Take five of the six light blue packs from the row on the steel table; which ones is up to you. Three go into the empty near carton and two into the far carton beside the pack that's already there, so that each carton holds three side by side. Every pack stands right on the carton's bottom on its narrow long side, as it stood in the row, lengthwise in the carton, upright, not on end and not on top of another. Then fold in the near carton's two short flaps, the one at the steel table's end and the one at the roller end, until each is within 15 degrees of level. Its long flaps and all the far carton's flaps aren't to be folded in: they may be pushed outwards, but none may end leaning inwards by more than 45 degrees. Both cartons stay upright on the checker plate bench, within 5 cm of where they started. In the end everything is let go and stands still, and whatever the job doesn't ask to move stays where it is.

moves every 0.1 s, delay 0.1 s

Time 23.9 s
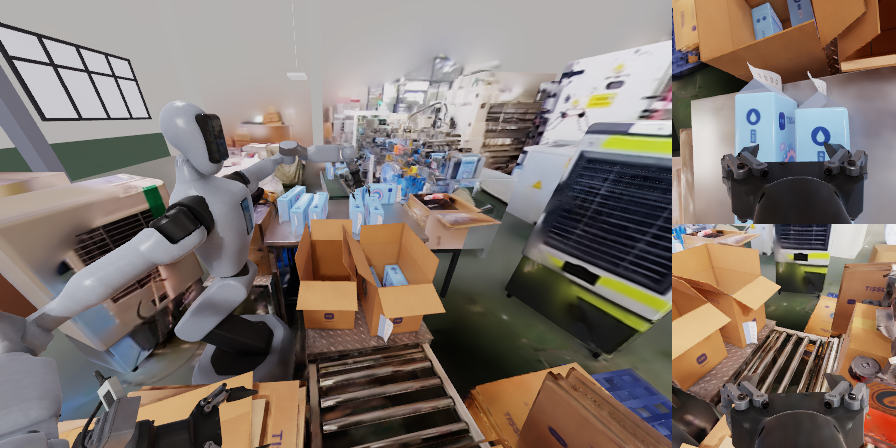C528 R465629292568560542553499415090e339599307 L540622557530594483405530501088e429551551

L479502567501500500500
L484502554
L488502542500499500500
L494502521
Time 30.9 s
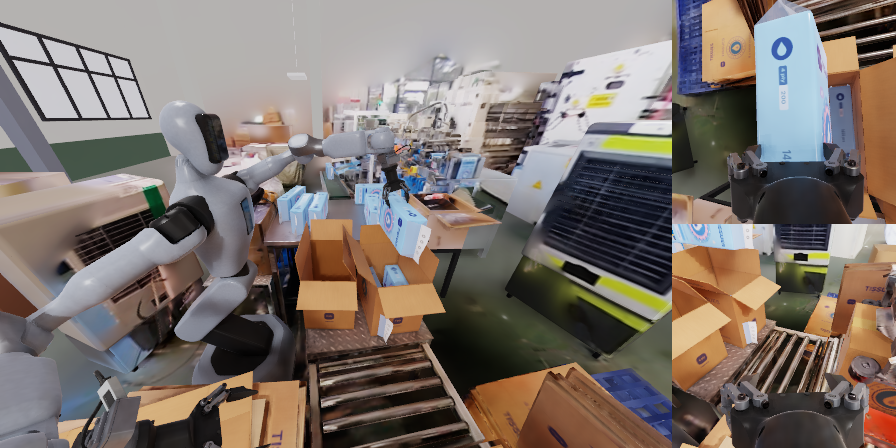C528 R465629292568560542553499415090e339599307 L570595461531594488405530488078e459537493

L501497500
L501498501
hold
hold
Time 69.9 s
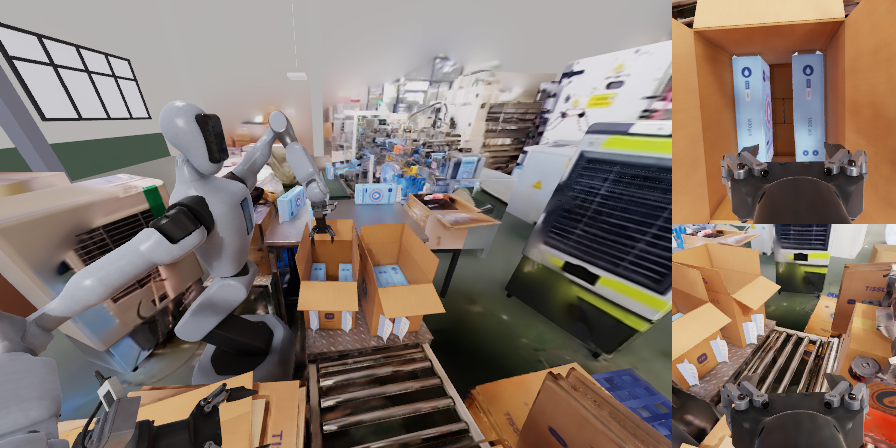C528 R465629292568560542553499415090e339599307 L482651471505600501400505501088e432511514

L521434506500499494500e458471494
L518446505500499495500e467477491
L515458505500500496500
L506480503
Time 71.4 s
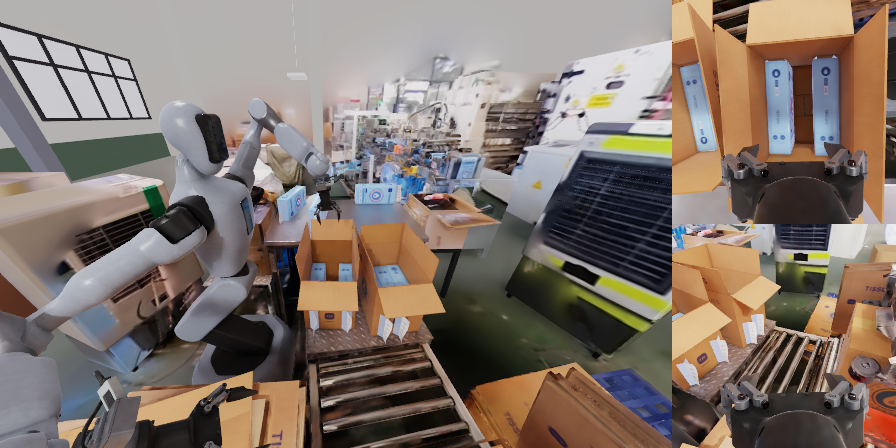C528 R465629292568560542553499415090e339599307 L491624474513599500401513501088e414500514

L490501548501500502500
L488500560501501502500
L486501567502500502500
L486500566502500502500
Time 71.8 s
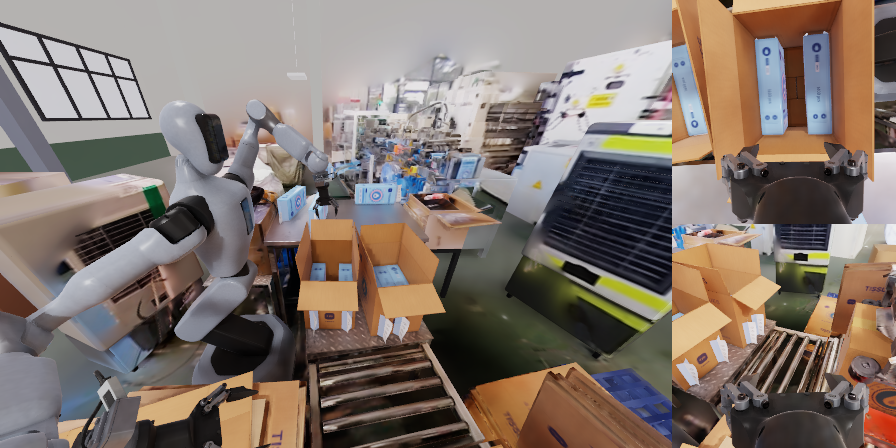C528 R465629292568560542553499415090e339599307 L486624495510599502401510503088e407502523

L486500566501500502500e474514534
L488500568501500502500e474517535
L489500566501500502500
L489499567
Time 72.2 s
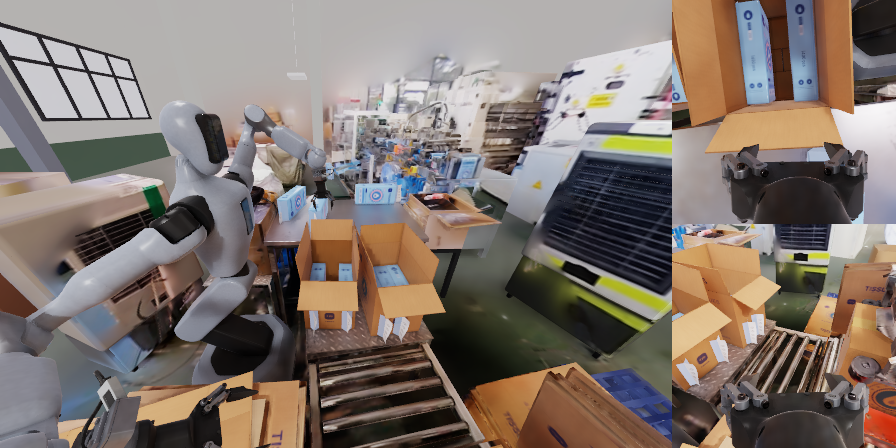C528 R465629292568560542553499415090e339599307 L480625522506600504400506506088e397507535

L488499568501499501500
L488500568501500502500
L489500569502500502500e485519522
L489499570502499501500e486521522
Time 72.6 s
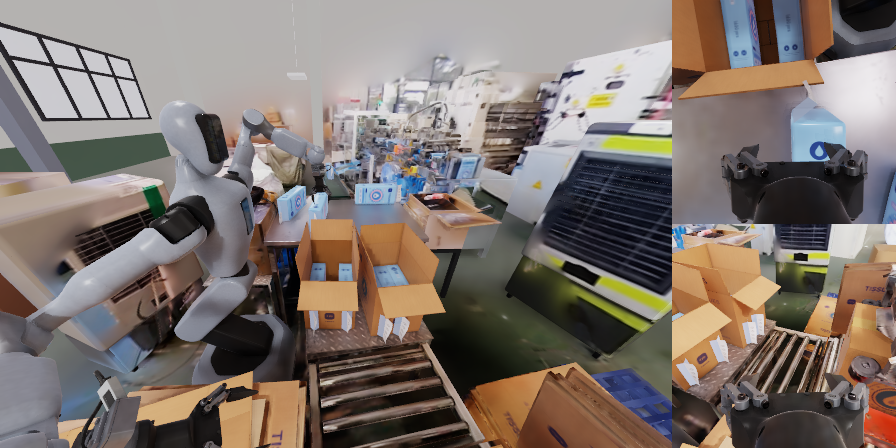C528 R465629292568560542553499415090e339599307 L474626550503600506400502508088e390511542

L490499566501499501500
L489499567502500501500
L491499555
L493499542501499501500
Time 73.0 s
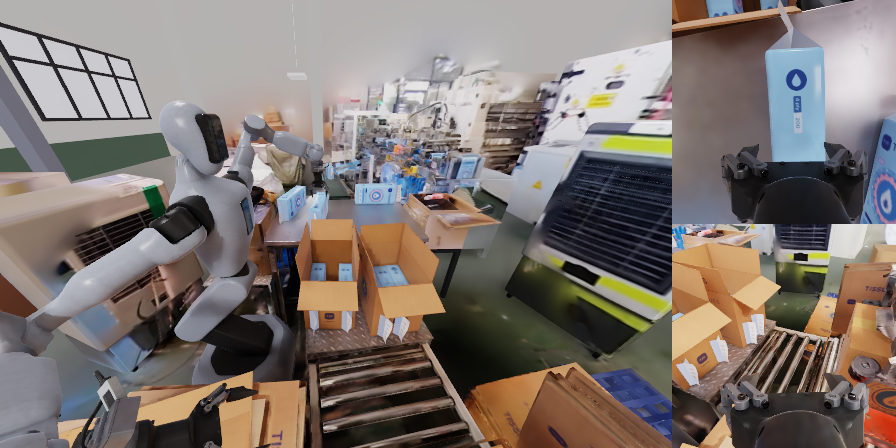C528 R465629292568560542553499415090e339599307 L469626576500600509400500509088e386518549

L498498522
L500499508
hold
hold
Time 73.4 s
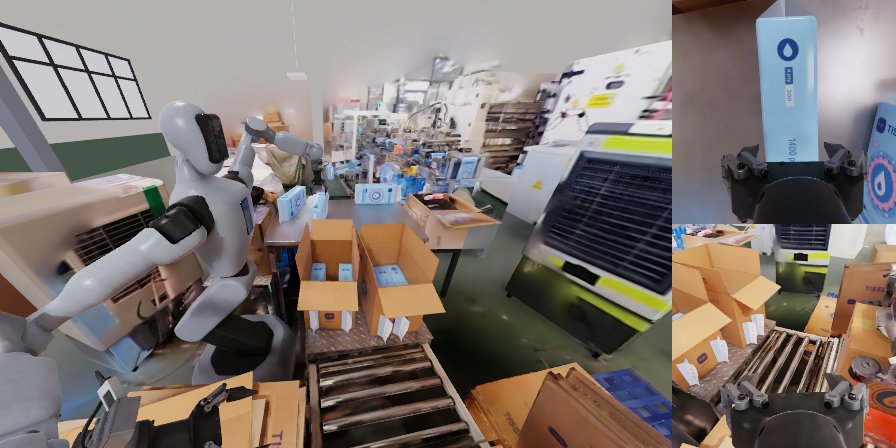C528 R465629292568560542553499415090e339599307 L468626584500600509400499509088e386520550

L500508500
L499517501
L498522500
L498522499
L500520499
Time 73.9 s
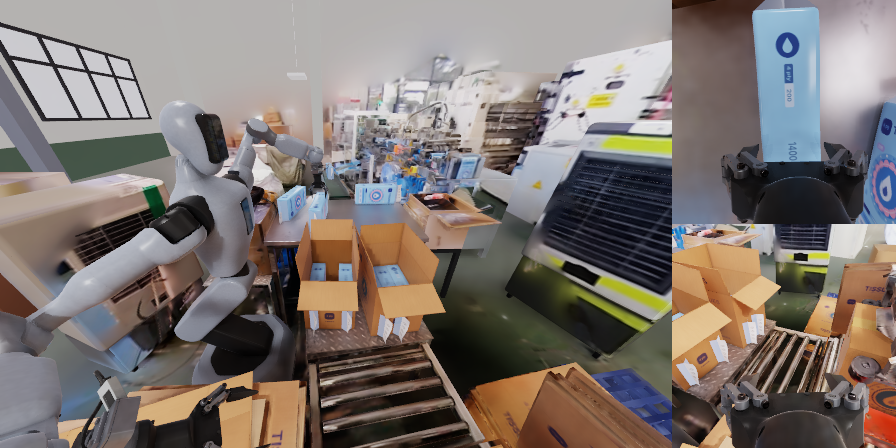C528 R465629292568560542553499415090e339599307 L468632584500600509400499509088e387522552

L499519499
L500511499
L500504499
L501501500500500500460
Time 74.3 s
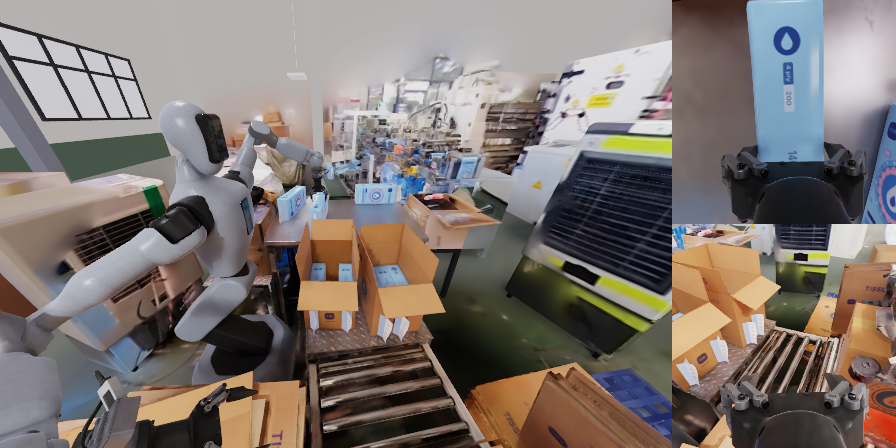C528 R465629292568560542553499415090e339599307 L468638584499600509400499509088e389524553

L501500500500500499460
L501500500500500499460
L500500500500499500460
L501500500500499500460
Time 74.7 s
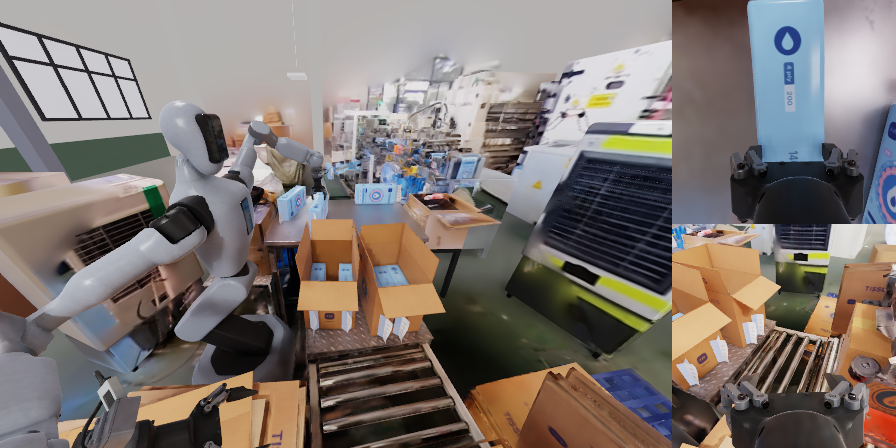C528 R465629292568560542553499415090e339599307 L468638584500600509400499509074e389524553

L500501500500500500460
L500501500
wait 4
L500488499
L500475499
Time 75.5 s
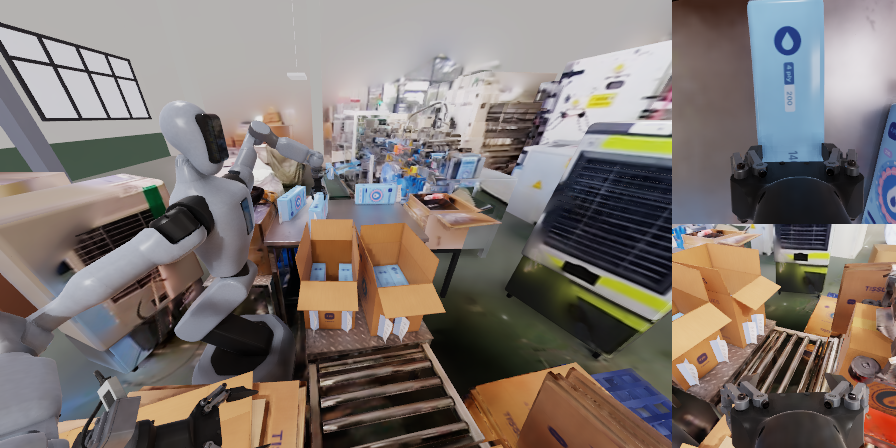C528 R465629292568560542553499415090e339599307 L468638584500600509400499508073e388524553

L501455500
L505441503
L507436499
L508436493
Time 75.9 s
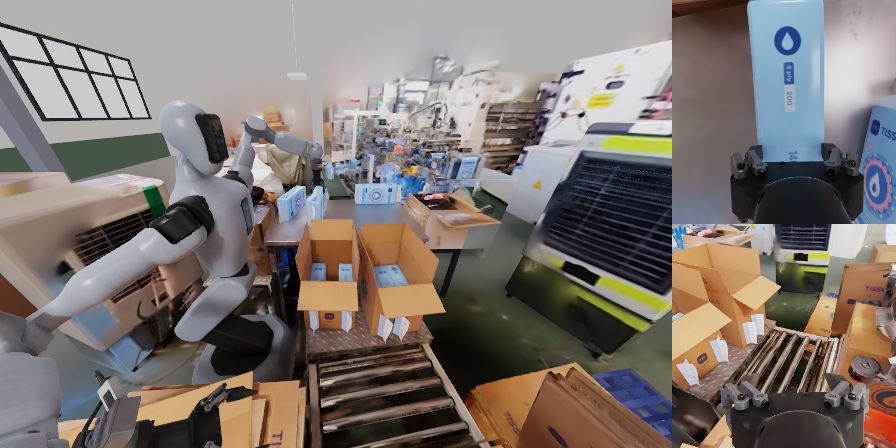C528 R465629292568560542553499415090e339599307 L466623583498600508400497508073e386519549

L509439482
L510441476502499498490
L512450463e502467464
L513457454e505466459
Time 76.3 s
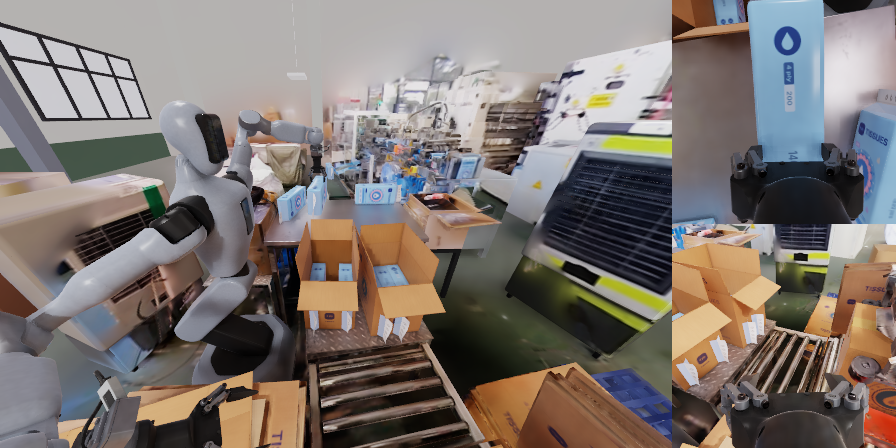C528 R465629292568560542553499415090e339599307 L469601574499600508400498507073e384510541

L511472447
L510483443501499500490
L512491437
L513495437e511481464
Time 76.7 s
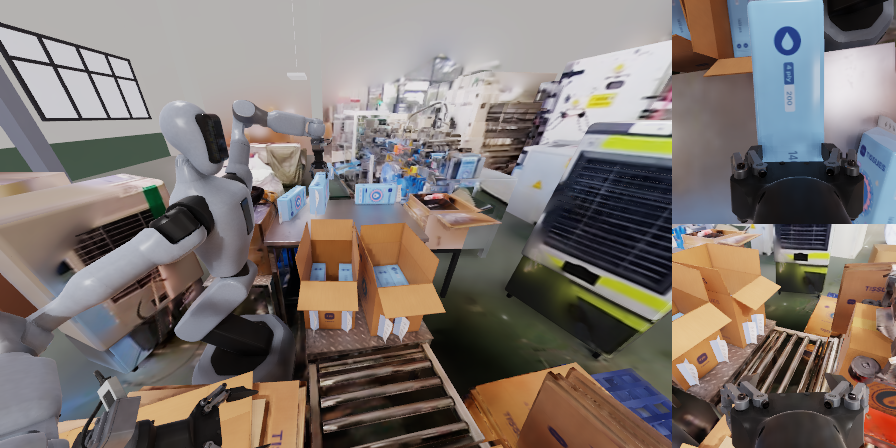C528 R465629292568560542553499415090e339599307 L474592552500600508400499505073e386500528

L512499436501500500490e513482463
L511499438
L511500437501500501490
L512500436
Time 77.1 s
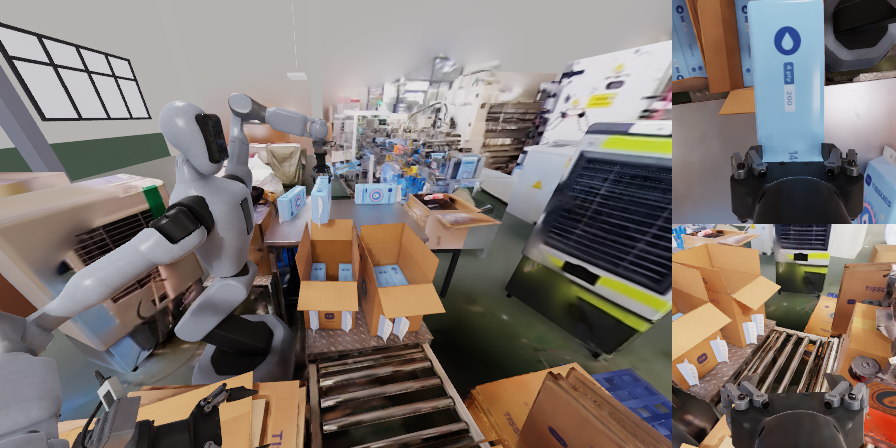C528 R465629292568560542553499415090e339599307 L479592526499600509400499503073e391494515

L513500436501500500490
L513499436
L512500436501500500490e518500486
L513500436e521503492
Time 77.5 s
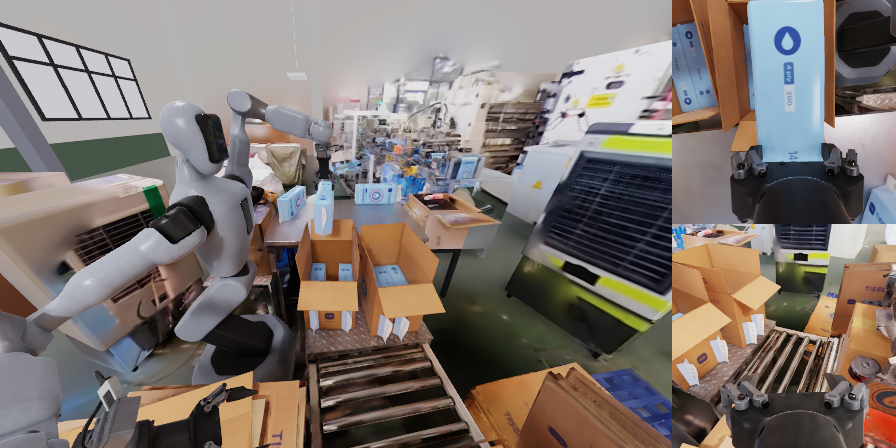C528 R465629292568560542553499415090e339599307 L484594501499600509400499501073e398492504

L513499435499500499490
L513499437
L510498451e521504490
L508498463e519506498
